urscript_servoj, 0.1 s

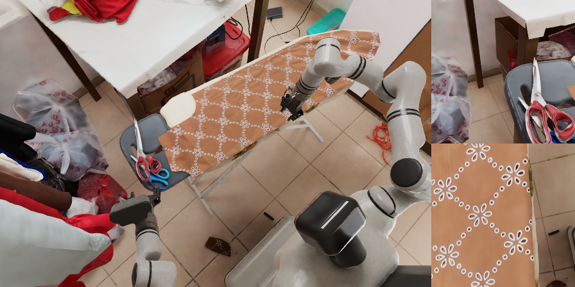R joints 48 64 -102 -84 -98 -104 313, 359 -294 99, 8 4 -100, -98 18 -7, 33. L joints -28 -49 124 107 118 32 -211, 473 244 113, 69 -29 -66, -39 -92 0, 61. Camera 171 223 1034, 27 -26 -93, -68 -73 0
servoj([0.8352, 1.1099, -1.7866, -1.4666, -1.7133, -1.8077, 5.4647]) # right
rq_move(117) # right
servoj([-0.4932, -0.8626, 2.1624, 1.8751, 2.0652, 0.5604, -3.6789]) # left
rq_move(3) # left

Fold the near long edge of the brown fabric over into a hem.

servoj([0.8527, 1.1438, -1.8175, -1.3792, -1.7246, -1.7991, 5.4042]) # right
rq_move(115) # right
servoj([-0.4915, -0.8626, 2.1610, 1.8760, 2.0664, 0.5604, -3.6811]) # left
rq_move(0) # left
